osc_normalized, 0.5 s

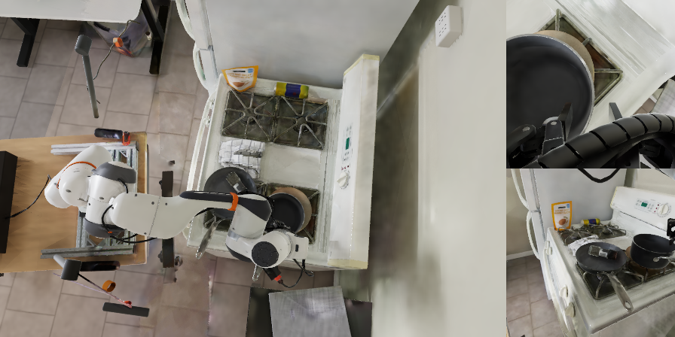R 728 -239 158, 32 22 -92, 55 -84 -1, 45. Camera 587 -358 1457, 1 27 -96, 100 -6 0

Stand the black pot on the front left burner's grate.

[-0.001, 0.000, -0.003, 0.000, 0.000, 0.000, -0.02]
